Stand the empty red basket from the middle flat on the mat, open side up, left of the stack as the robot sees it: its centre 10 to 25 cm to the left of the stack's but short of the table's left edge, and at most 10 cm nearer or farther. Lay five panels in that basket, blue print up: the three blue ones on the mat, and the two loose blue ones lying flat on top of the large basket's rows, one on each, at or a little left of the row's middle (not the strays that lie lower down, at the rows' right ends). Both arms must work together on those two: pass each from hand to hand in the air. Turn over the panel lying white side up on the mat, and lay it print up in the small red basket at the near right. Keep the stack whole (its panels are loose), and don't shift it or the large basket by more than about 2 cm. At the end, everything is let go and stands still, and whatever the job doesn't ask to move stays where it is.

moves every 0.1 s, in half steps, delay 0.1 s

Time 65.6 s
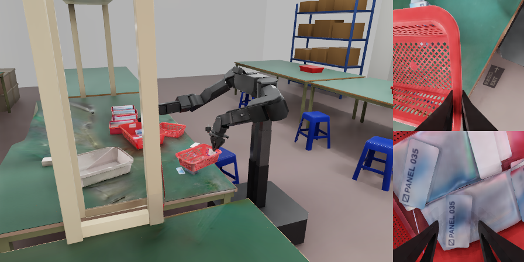C519 R416685754482598490484507598052e492629798 L526665632476597492575523562009e594582595

R498500506 L537508437
L535514432496494501491
R500502500 L530536445496494499491
R501504498 L523554455
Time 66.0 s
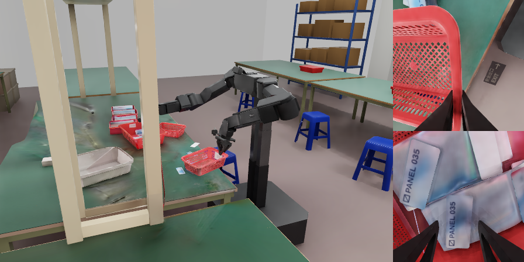C519 R416685754481598490484507598052e491627798 L534667622475597492574524562009e604581594

R501504498 L516568474
L512566483e485530499
R501502498 L505552493e484530498
R501510498 L491540501
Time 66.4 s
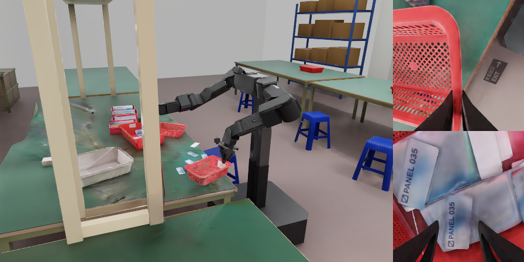C519 R416686754481598491484507598052e491627798 L537676618477597491574524563009e605584594

R501516498e496494499 L484528498
R503520499e497494497 L485524495
R501516504 L494524498
R500512506 L494518498
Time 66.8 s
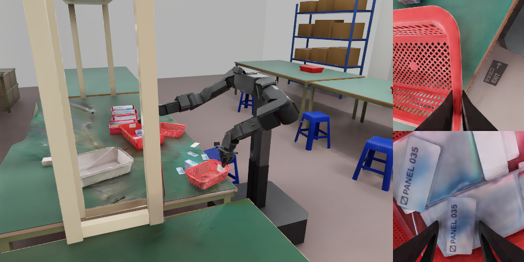C519 R416688753481598490484507598052e491626798 L537682618477597491574523564009e602587594

R503512503 L494520498
R505514504 L494522498
R505514504 L496524499
R505514504 L496522499
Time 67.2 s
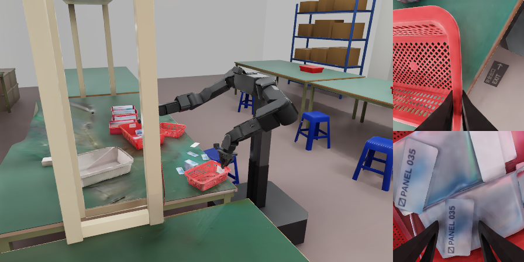C519 R415688754481598490484507598052e490626798 L536684618476597491573524564009e601588594

R505514504 L498518499
R505514504 L498514499
R505514504 L498512499
R503510503 L498512499
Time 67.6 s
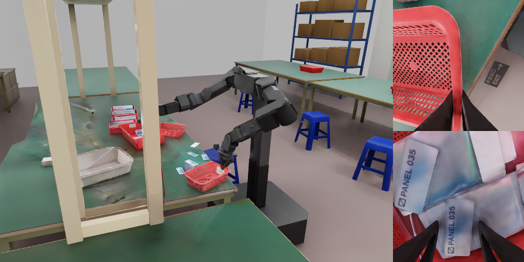C519 R415688754481598490484507598052e490626798 L536686618476597491573524564009e600589594

R502508505 L500512500
R502508505 L500512500
R502508505 L500510500
R502508505 L501508498
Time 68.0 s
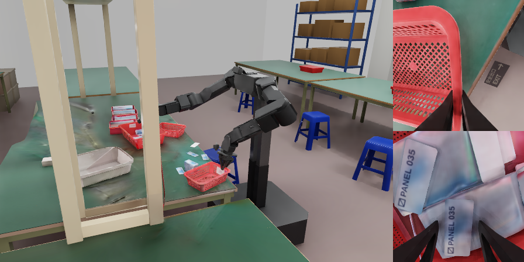C519 R415688754480598490484507598053e490626798 L536686618476597491573524564009e600589594

R502508505 L500508500
R502508505 L501508498
R502508505 L500508500
R504508506499502497500 L500508500500502500540
R505510504496502499500 L500508500500502500540
R506510502496502499474 L501506498499500497538
R507510498497500497474 L500500500500500500518
R510512497497500497485 L497498501502500501505
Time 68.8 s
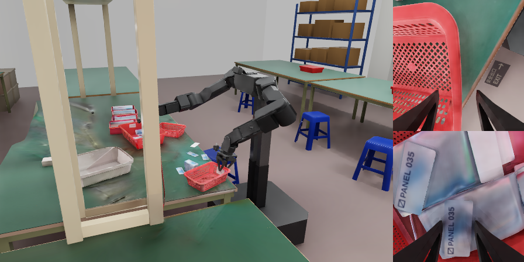C519 R414688754480597489485508598038e490626798 L536687617476597491574524563051e599589594

R509512499499500497493
R508512501499500497493
R509510499499498497493
R509510499
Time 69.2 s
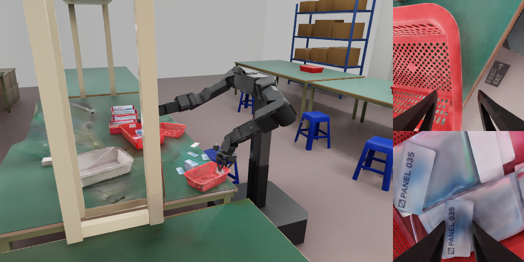C519 R414688754480597488485509598034e490626798 L536687617476597491574524563053e599589594

R507510498
R507510498
R506510500
R506510500
R506510500
R508510503
R506510502
R506510500
R499484497 L502478501
R489456496 L502458501
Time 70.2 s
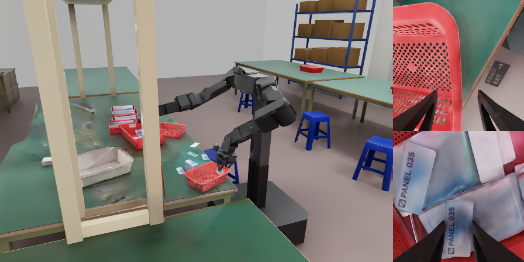C519 R414688754480597488485509598034e490626798 L536687618477597491574523563053e600589594

R482430491499494502490 L491438501
R475410487495488509490 L482432508502504505500
R474394489491480514490 L471444521509510505523
R481392493490476516490 L461452526513510507523
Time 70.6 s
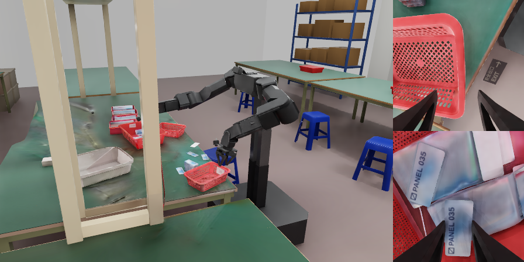C519 R415681754484598486480511597034e490623799 L536678618478597493575521562057e602586594

R496400482489470517490 L454466528515512505514
R507406464487466519490 L443474528515514505500
R522426444487464519490 L439478527515514505500
R533446437488466517490e504488525 L441478528514512507500
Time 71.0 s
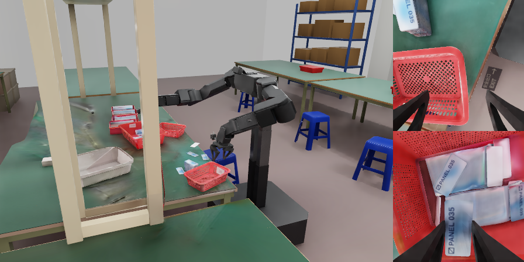C519 R416668750480595477460514591034e490620806 L529673625477597507580515557075e599584594

R541466434488468515490e504492518 L443478524513512505500
R544482443495470513490 L443478528513514505500
R546486438492472512490 L439476527514514507500e459510507
R549488435492470512490 L444476527515512505500e462512505
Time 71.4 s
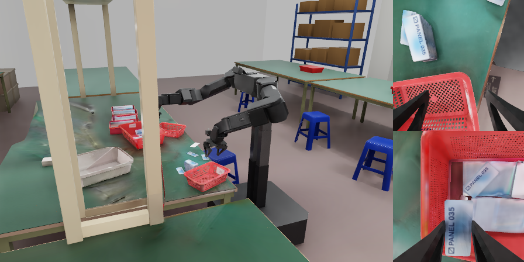C519 R422663741479592467445517582034e491620809 L521671630476596518585511552075e592584595

R551490433492470512490 L444482527516510504500
R550488433490472511490 L449490530516514502500
R550488431490470511490 L447486530516514502500
R550488431490470509490 L446484527516512504500
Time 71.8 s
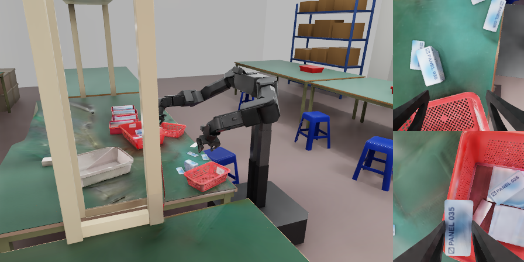C519 R431664730480588458429516568034e493623809 L511667637478591534590506543075e583586597

R552488427490470509490 L446482527516510504500
R556486420490470511490 L444480527513512505500
R557488423490470511490 L441480528515512505500
R557490425492470512490 L441478528515512505500
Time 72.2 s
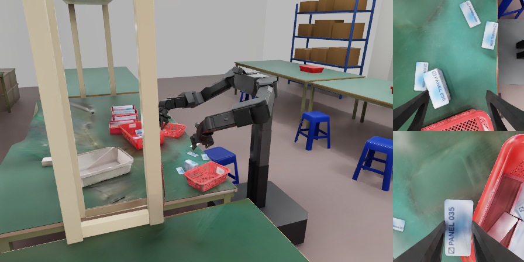C519 R439664719484585449417516554034e493626807 L503664643481586547594502535075e574587600

R551490429492472512490 L441482523513512505500
R554488428492470512490 L443482522511512504500
R554490428492470512490 L443482524513512505500
R554490428492472512490 L444484527513512505500e449522529
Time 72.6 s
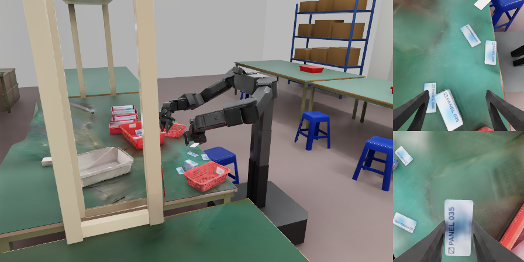C519 R448665707488581442408514538034e493628803 L494660649485579559597500525075e563589604

R553490430492472512490 L442484526513510505500e448524532
R555490430490470511490 L447488530516510504500
R554490432492470512490 L449492529516512502500
R550492433492472512490 L447490530516512502500
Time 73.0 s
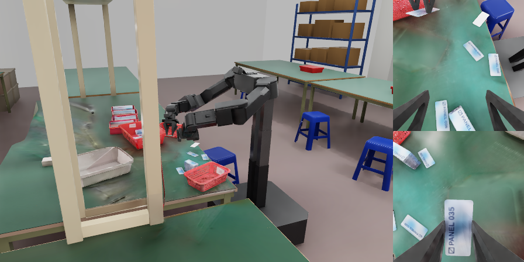C519 R458665695495577436402510520034e492629797 L485657655490572568599500515075e553592611

R546490436492474512490 L448490532516508502500
R534488446494480511490 L457492531512506502500e448490545
R524490458495484509490e499506468 L468494525510504501500e456480539
R511490474497490508490e499506478 L486506503496506499500
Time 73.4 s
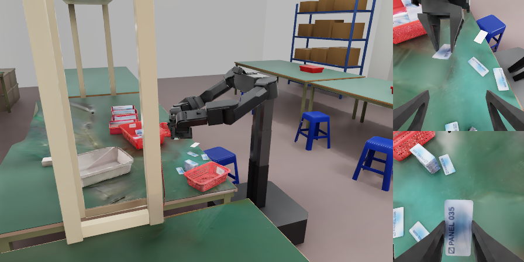C519 R467666685502574433400505503034e492631791 L477654661494562578600499508075e543594618

R507484475496494505490 L487502506
R508488477496494505490 L492510510497502501500
R511490474496492505490 L495510515
R511490474496492505490 L496510518e483484517
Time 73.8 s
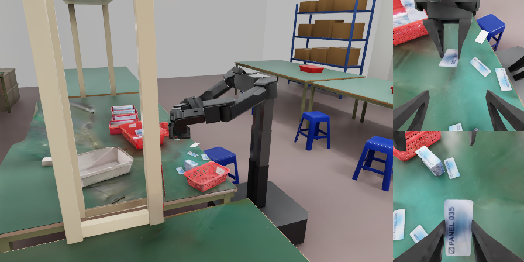C519 R469666682503573432400504499034e492632788 L475654662494562578600500507075e540592621

R507490479498492506490 L496510516e481480519
R507490481498492506490 L501512509494506498500
R507488479497494508490 L495502513
R507488479497494508490 L495508513
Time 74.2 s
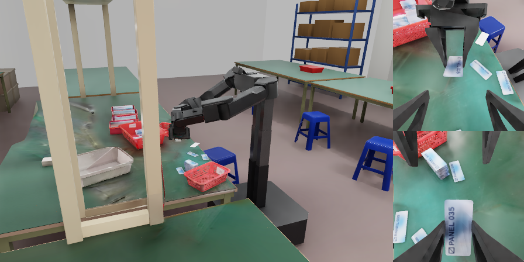C519 R471666679506572431400503494034e492632786 L474656665495561579600499507075e538590623

R506486483498494506490 L495506507
R502486488501496504490 L499506504
R499488491 L499506504
R499486491 L501504504
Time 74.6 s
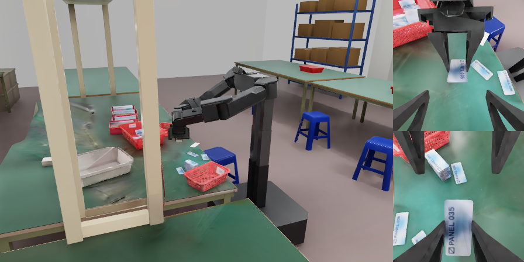C519 R472667678507571430400503493034e492632785 L474656665495562579600500506075e537590624

R499484491 L501504504
R499486491 L501504504
R497486490 L501504504
R498488495 L501502504
R498494499
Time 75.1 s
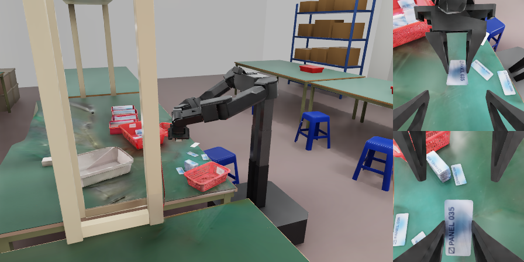C519 R472665677507571430400502492034e491632784 L473657666496562578600500506075e537590625

hold
hold
L500512513
L498520523
L499520532
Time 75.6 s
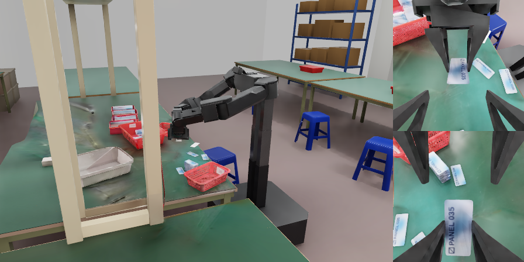C519 R472665677506571430400501492034e491632784 L473658666495563577600501506075e536591625

L502516524
L501512520e490498511
L500508517501500498500e490494511
L505514515495502496500
